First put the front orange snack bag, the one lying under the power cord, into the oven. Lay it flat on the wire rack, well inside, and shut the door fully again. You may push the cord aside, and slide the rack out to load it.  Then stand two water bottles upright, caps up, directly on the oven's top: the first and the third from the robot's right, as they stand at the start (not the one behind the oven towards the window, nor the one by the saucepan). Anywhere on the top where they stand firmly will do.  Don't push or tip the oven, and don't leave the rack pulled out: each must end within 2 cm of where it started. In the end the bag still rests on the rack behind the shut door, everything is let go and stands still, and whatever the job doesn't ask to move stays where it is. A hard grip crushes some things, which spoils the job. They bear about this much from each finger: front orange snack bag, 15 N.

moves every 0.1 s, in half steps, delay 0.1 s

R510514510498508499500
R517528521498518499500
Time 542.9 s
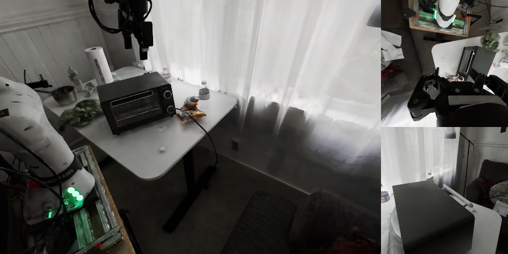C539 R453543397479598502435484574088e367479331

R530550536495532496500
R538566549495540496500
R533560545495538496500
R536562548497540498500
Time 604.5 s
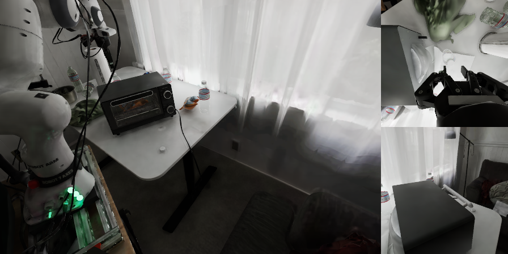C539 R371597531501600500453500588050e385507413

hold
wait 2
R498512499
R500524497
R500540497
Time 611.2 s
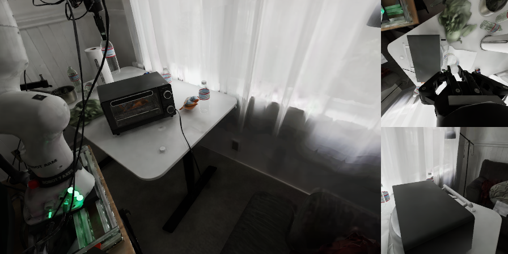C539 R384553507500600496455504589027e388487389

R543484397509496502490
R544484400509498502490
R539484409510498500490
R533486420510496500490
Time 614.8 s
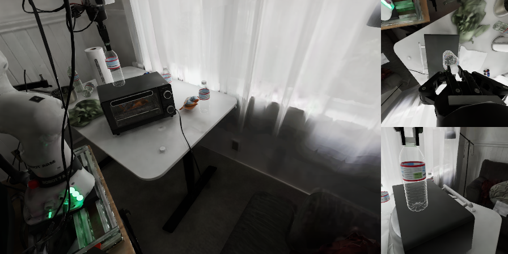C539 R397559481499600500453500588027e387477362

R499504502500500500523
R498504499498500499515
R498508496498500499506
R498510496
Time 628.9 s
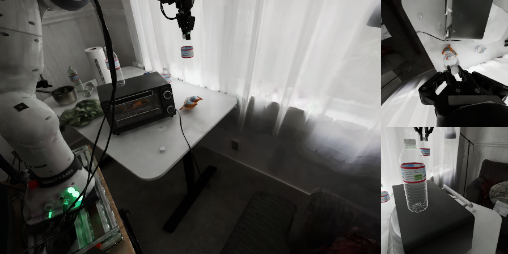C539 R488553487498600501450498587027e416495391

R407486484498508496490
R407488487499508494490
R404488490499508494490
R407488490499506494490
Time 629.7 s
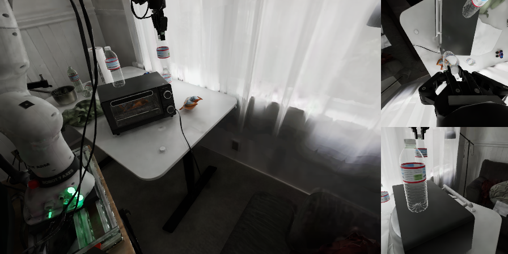C539 R458553488497600499450499587027e404485382

R423490492502508494490
R434488490502508494490
R449488491502508494490
R466488492502508494490
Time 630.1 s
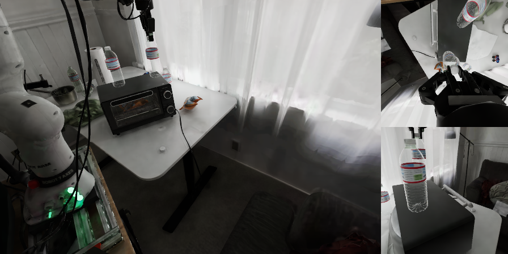C539 R445553488497600499450500587027e399482378

R480496493502508494490
R491504496503508492490
R495508496505508494490
R497508498504508495490
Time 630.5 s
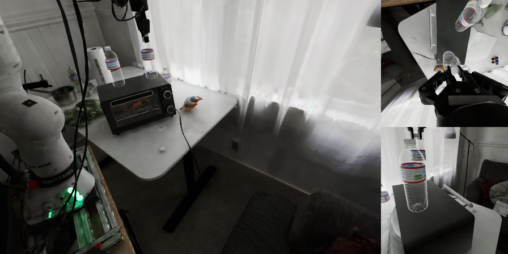C539 R441554487498600499450500587027e398481376

R497506498504508495490
R497504498504508495490
R496502499504508495490
R497496498504506495490
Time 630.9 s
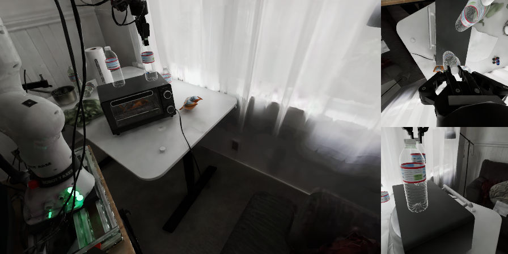C539 R440558487498600499451500587027e397481376

R500490497504506495490
R501486498504508495490
R504484498504508495490
R504484498504508495490
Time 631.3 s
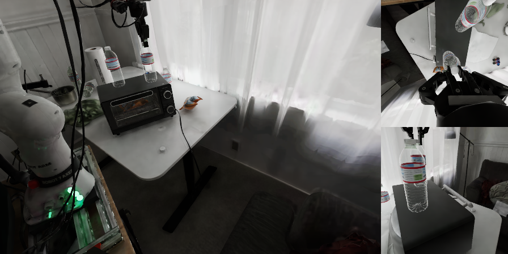C539 R439559487498600499451500587027e397481376

R504486498501506496490
R504490498
R504496498
hold
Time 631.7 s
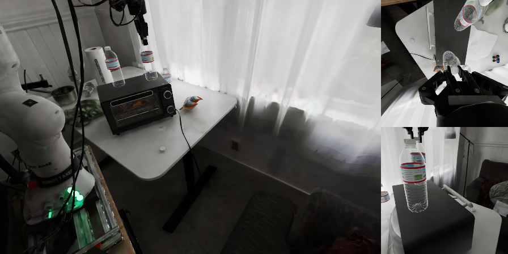C539 R439556487500600500453500588027e397481374

R503504500
hold
hold
hold
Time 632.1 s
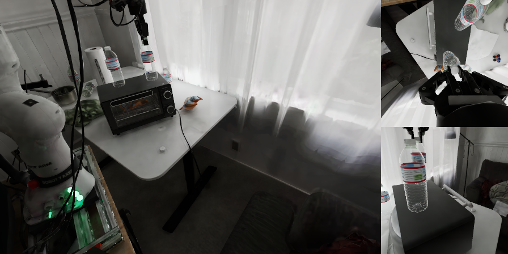C539 R440557487500600500454500589027e396481374

hold
R500506503
R502512501
R502516501
R500518503
R502516504
R502512507
R504508508503500500523
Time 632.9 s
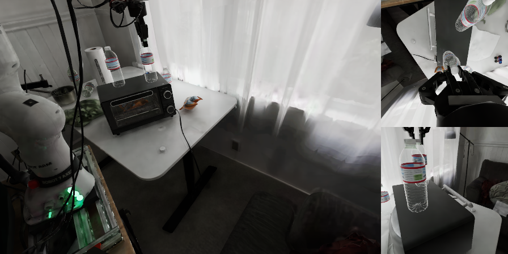C539 R439558486500600499454501589027e396481374

R504506508503500500523
R504506508503500500523
R502506504503500500515
R500508503500500500505
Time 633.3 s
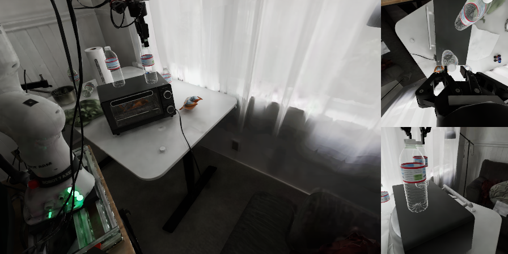C539 R440558487500600500454500589048e396481374

R500510500
R500510497
R500510497
R498508499
R500506500
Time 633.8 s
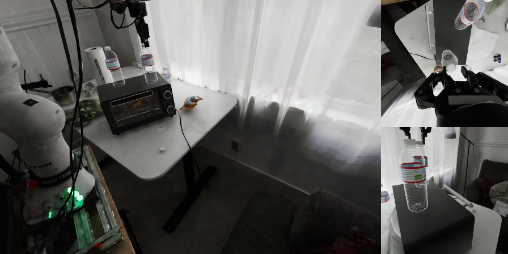C539 R440559487500600500454500589050e396481374

hold
hold
R502484501
R502466501
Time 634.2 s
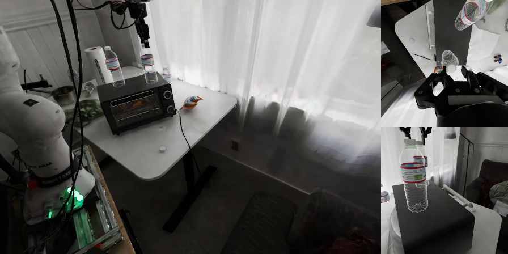C539 R440559487500600500454500589050e397481375

R502436501
R498410499
R496388495
R496376492
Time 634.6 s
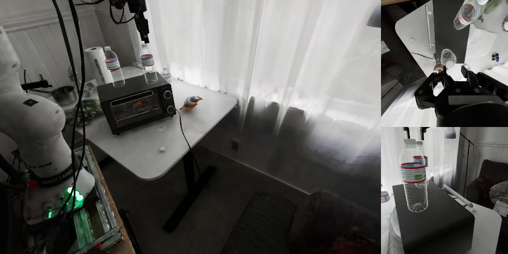C539 R440553488501600501454499589050e397481375

R495408494
R495442494
R494474495
R494490495
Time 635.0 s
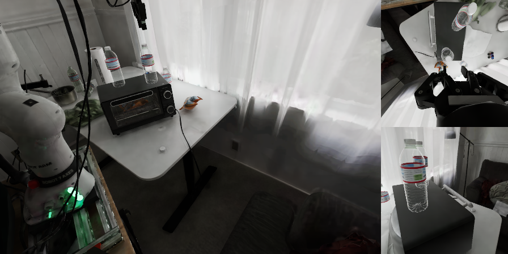C539 R441540488501600502454499589050e396481374

R494494495
R494494495
R496494499
R497494500
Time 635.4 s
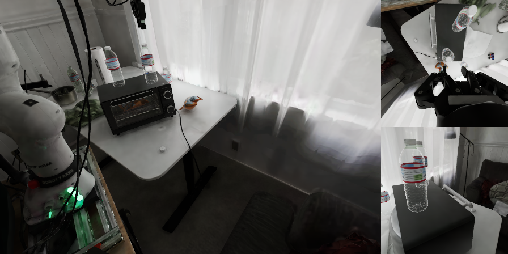C539 R440540487500600501454500589050e396481374

hold
hold
hold
hold
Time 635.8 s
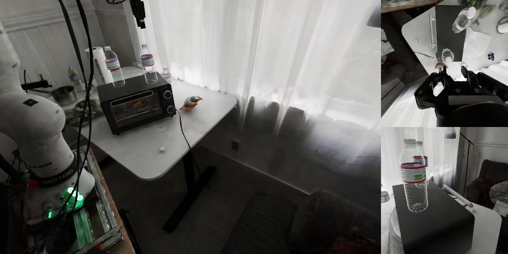C539 R440539487500600500454500589050e397481375

hold
hold
hold
hold
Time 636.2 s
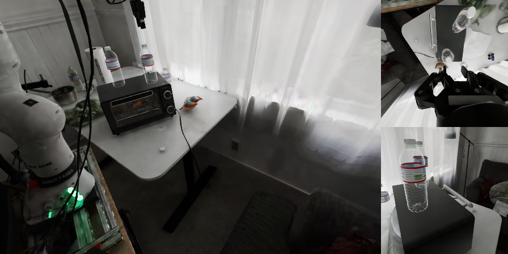C539 R440539487500600500454500589050e397481375

hold
hold
hold
hold
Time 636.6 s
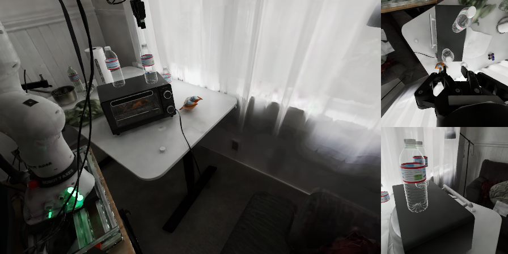C539 R440539487500600500454500589050e397481375

hold
hold
hold
hold
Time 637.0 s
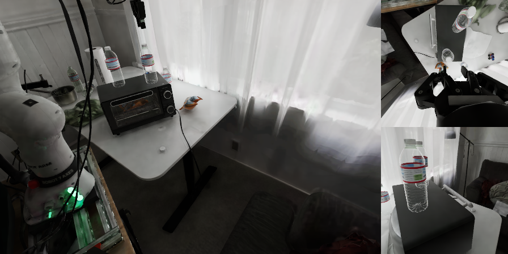C539 R440539487500600500454500589050e397481375

done
